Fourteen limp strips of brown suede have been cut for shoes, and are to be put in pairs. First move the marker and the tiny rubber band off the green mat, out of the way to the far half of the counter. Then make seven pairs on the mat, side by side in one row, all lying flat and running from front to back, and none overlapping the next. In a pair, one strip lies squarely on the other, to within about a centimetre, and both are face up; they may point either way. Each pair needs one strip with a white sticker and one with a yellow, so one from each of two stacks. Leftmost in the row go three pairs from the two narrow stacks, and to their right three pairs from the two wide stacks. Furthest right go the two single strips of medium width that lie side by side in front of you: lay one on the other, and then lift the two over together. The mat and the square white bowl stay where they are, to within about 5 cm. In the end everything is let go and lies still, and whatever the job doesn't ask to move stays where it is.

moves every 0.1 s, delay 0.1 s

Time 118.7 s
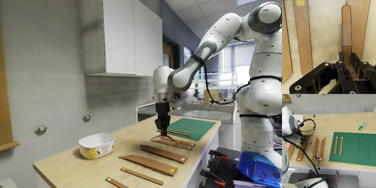C504 R530569427503600499440501420016e627441403

R526502544502502503490
R526502545503501502490
R526503545503501502490
R525503544503501502490
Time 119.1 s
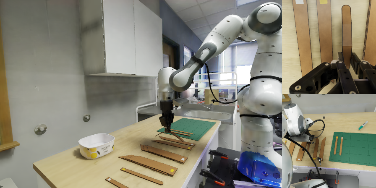C504 R538569440502600498438500422016e630441403

R525503544503501502490
R525503544503501502490
R525503544503502502490
R525503545503501502490
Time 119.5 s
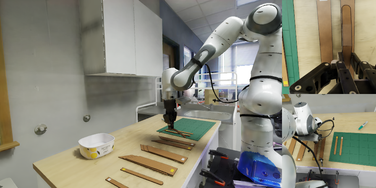C504 R545569452502600498436500423016e632441404

R525503545503500502490
R525503545503499502490
R524502545503499502490
R523502547503499501490
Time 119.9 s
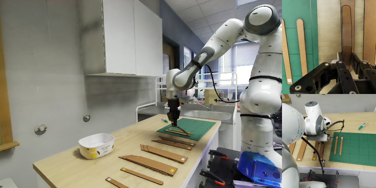C504 R553569464501600498435499424016e634441405

R522502547503499501490
R521502549503499500490
R522504551503499500490
R522506552503499499490
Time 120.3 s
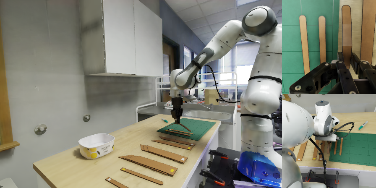C504 R561568476499600498434498425016e634441407

R522510552503499498490
R521514552503499498490
R517525545503498498490
R512534537503499498490
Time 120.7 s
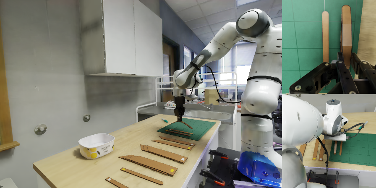C504 R568568487499600499434498424016e632441410

R506532527
R500533519
R498530515
R497528512
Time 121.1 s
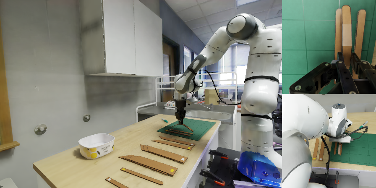C504 R571576493500600499435499424016e626442415

R497522511
R498519510
R497517510
R497516509
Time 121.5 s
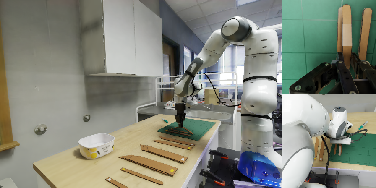C504 R571581493501600499435499424016e622443418

R497517509
R497515508
R497515508
R497515507
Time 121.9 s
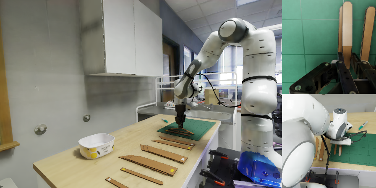C504 R571584494501600499435499424016e620443419

R497513507
R497511507
R497509507
R496508507
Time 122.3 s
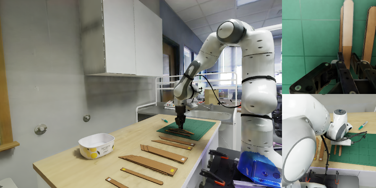C504 R571585494501600499435499424016e619444420

R496507506
R497507505
R498505503
R499503502
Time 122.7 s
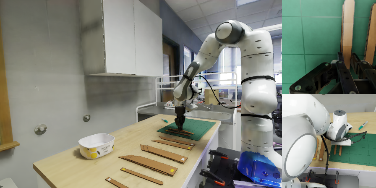C504 R571587495500600500435501424016e617444421

hold
R500498502
R500498501
R500498500
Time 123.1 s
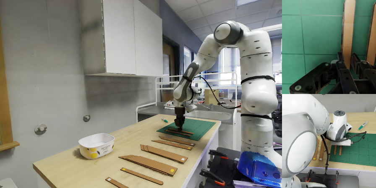C504 R571588496501600501435501424016e616445422

hold
hold
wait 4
R501499499499500500523
R501499499499500500523
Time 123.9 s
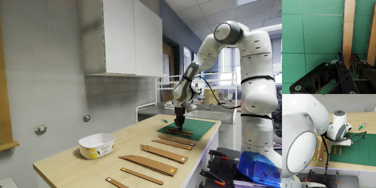C504 R570587496501600501435501424016e616445422

R501499499499500500523
R501499499499499500515
R501499499499499500506
hold
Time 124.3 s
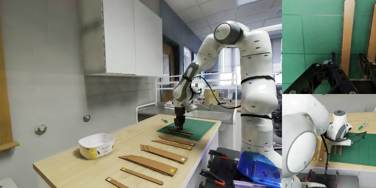C504 R571588496501600501435501424039e616445422

hold
hold
hold
hold
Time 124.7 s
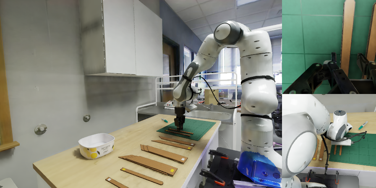C504 R571587496501600500436501424039e617444421

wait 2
R500486499
R499473498
R493465490
R489461482
R483470470
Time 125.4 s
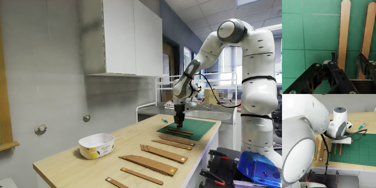C504 R569581495500600499436499423039e620443419

R477480460
R476490455
R477498453
R478501453
